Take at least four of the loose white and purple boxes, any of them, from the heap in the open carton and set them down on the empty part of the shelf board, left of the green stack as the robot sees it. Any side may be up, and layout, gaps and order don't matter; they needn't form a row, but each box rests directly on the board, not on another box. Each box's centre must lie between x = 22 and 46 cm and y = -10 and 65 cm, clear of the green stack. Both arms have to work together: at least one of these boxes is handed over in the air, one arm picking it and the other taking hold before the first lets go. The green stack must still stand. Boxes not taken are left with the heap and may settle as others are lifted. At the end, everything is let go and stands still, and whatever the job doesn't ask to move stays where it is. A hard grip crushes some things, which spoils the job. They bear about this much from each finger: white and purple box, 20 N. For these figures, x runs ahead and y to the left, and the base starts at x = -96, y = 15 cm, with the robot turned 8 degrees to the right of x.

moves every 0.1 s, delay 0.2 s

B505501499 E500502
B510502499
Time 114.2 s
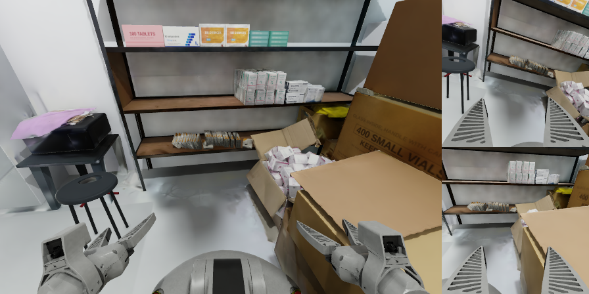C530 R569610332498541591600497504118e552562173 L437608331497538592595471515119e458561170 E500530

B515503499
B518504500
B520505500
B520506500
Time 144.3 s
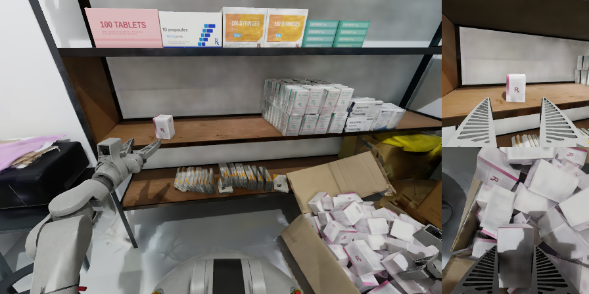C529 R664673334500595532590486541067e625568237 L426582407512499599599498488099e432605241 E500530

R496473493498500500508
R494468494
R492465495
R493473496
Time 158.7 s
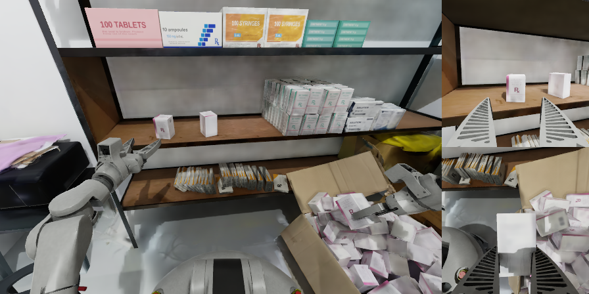C529 R621629361475587541596516525064e625568254 L426582407512499599599498488099e432605241 E500530

R450462529517499504500
R448462531518499504500
R446460534519499505500
R445460536520499505500e482522497
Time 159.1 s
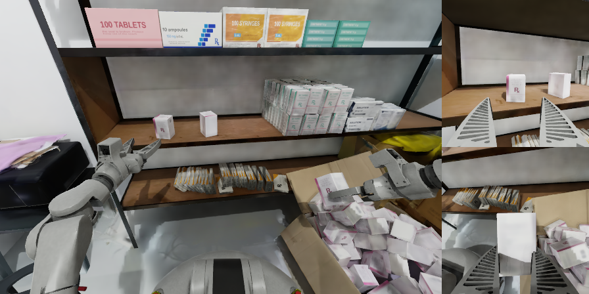C529 R599614372469574560594515530064e620577252 L426582407512499599599498488099e432605241 E500530

R443462537520499506500e486516492
R447467535519499505500
R445468535519499505500
R447465539519500505500
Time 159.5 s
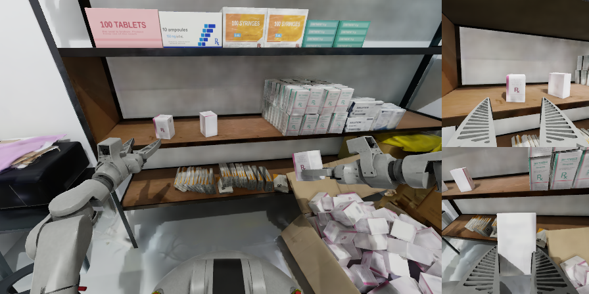C529 R576600386463553577593513536064e611587252 L426582407512499599599498488099e432605241 E500530

R447464541519499505500
R449463543519499505500
R452466545518500505500
R453467547517500504500
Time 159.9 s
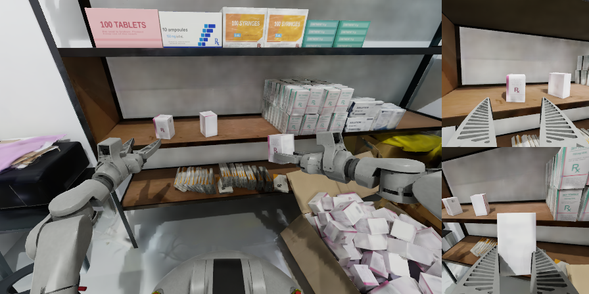C529 R553590402459530586591510540064e601595255 L426582407512499599599498488099e432605241 E500530

R455469550516500504500
R457470553515501504500
R459476557514501504500
R461480560512500504500
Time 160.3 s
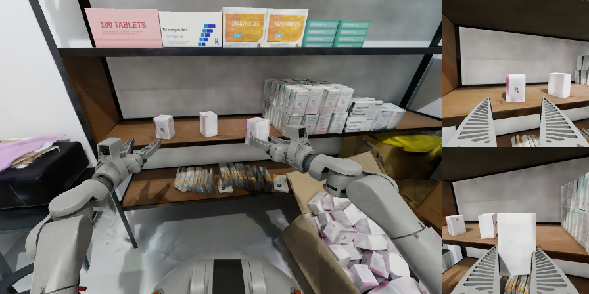C529 R533582421457510590590505543064e588599267 L426582407512499599599498488099e432605241 E500530

R466489560508500503500
R471494560505500502500
R477499549503500502500
R482501538
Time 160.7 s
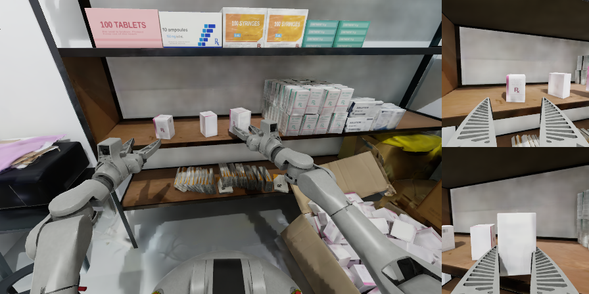C529 R518582444457499590590503543064e573597283 L426582407512499599599498488099e432605241 E500530

R488507525
R492509516
R495509508
R496508503
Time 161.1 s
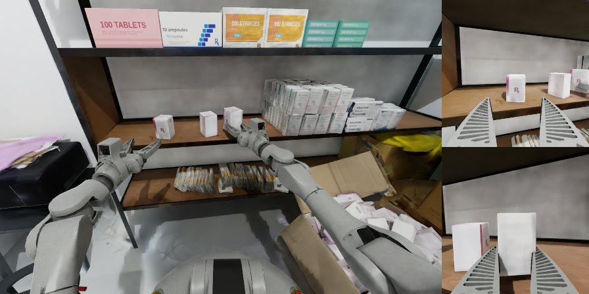C529 R514587456458498591590504542064e564592293 L426582407512499599599498488099e432605241 E500530

R497503501501499500527
R498499500501499500527
R499497499501500500515
R499498499
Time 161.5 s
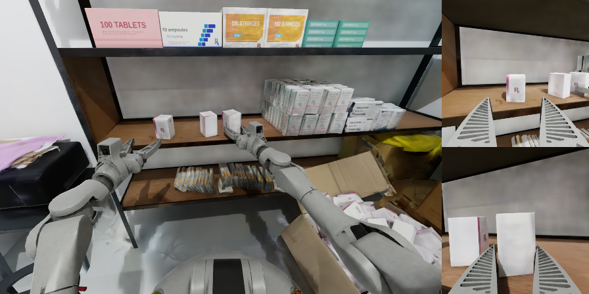C529 R513589457457497590590504543088e562591295 L426582407512499599599498488099e432605241 E500530

hold
hold
hold
hold
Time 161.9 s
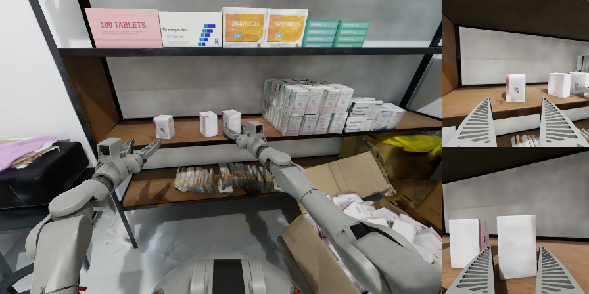C529 R513588456457497590590504543090e563592294 L426582407512499599599498488099e432605241 E500530

R505500490
R510498480
R527501467497503500500
R538501459496505500500
R548506454494508499500
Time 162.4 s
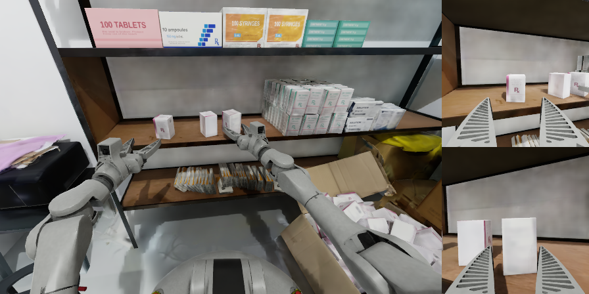C529 R517586449458497591591504542090e568595287 L426582407512499599599498488099e432605241 E500530

R555510454492510499500
R558514456491512499500
R560516458490513498500
R559518460489514499500
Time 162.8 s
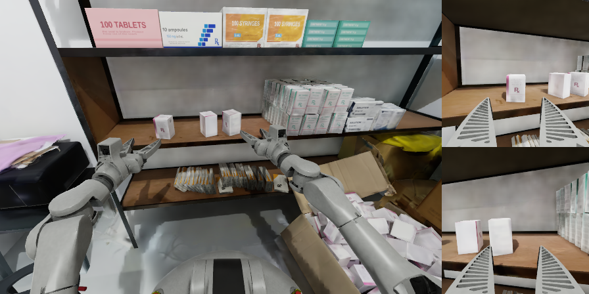C529 R539587432472505596596506527090e579601270 L426582407512499599599498488099e432605241 E500530

R559519461489515499500e499506467
R559521462489516499500e492506472
R558523462488516499500
R558524463488517499500
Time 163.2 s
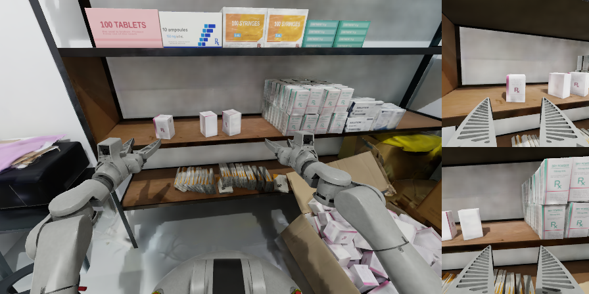C529 R565592417495519598600506504090e581604257 L426582407512499599599498488099e432605241 E500530

R558523465488517499500
R557525465488517500500
R558526466488518500500
R556528466488518500496
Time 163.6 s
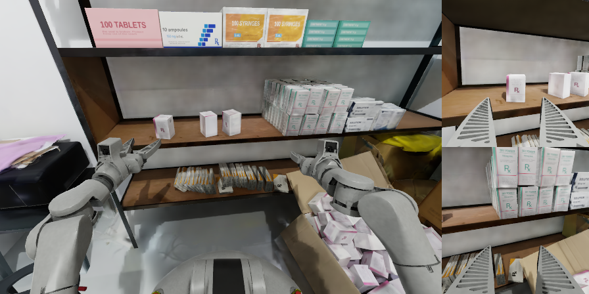C529 R587600405517533593598503481090e577605253 L426582407512499599599498488099e432605241 E500530

R555526468489518499500
R555527469489518499500
R557529469489518500500e475499519
R557530470490517500500e477498520
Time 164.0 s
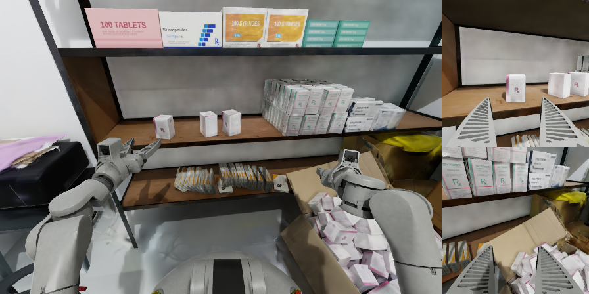C529 R614614389544549576588495452086e568606256 L426582407512499599599498488099e432605241 E500530

R553532471490517500500
R554534472490516500500
R556533472491515500500
R557534473492514499500
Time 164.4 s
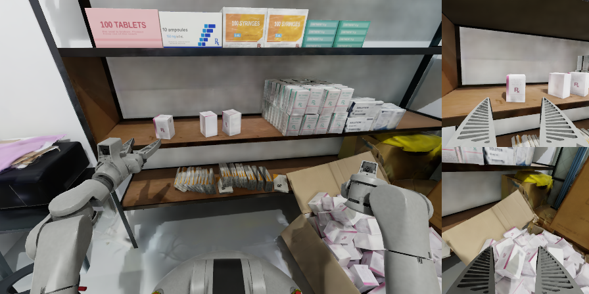C529 R638627377561558554574485434086e563605263 L426582407512499599599498488099e432605241 E500530

R557533475492514499500e502495520
R555532479493512499500e503494521
R545533488496508501500
R537525493497506500500
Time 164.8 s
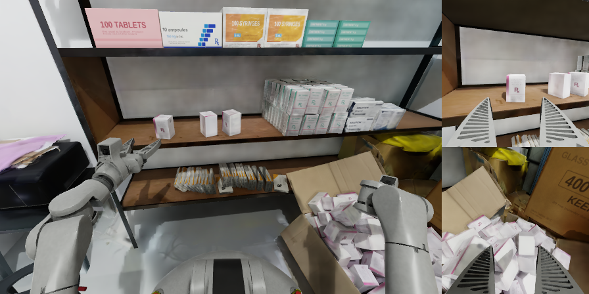C529 R659640366570562536560476424086e565604268 L426582407512499599599498488099e432605241 E500530

R530517498498505500500
R516507502
R507499502e498498506
R502498502e496499504
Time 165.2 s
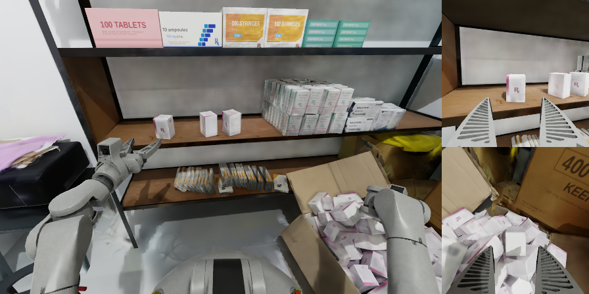C529 R672650364572563527554472421086e568602273 L426582407512499599599498488099e432605241 E500530

R499500502
hold
hold
hold
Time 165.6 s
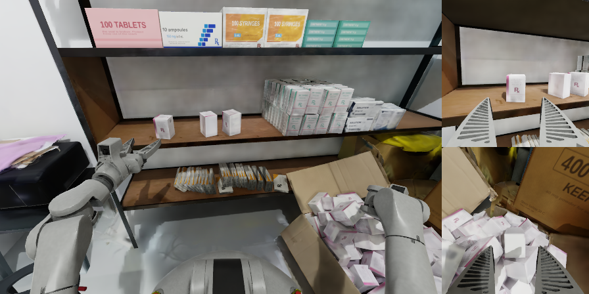C529 R673650364573563527554472420086e568602274 L426582407512499599599498488099e432605241 E500530

hold
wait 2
R505504501
R509509503500499500500
R515513504500498499495
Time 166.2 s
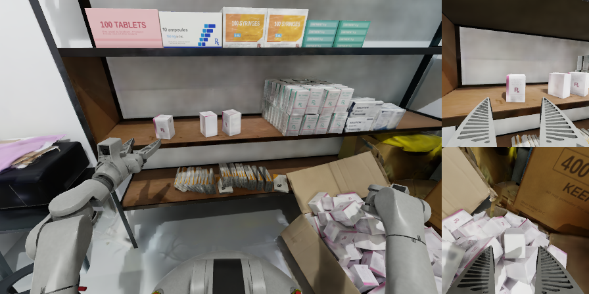C529 R673650364572564527554473420086e568602274 L426582407512499599599498488099e432605241 E500530

R519516505500498498495
R520518505500498498495
R519517506500498499495
R517515505499498499495
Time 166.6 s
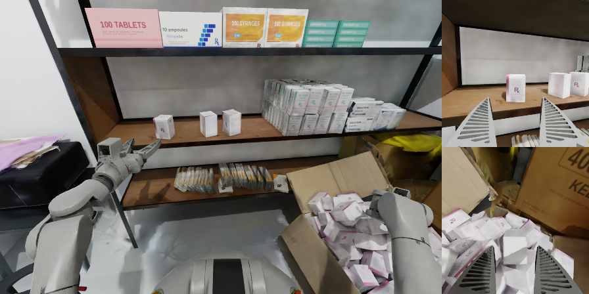C529 R679656366572563530556473421081e573601275 L426582407512499599599498488099e432605241 E500530

R515512507500499499495
R512508507500500499495
R509506506500500499495
R506503506500499499495
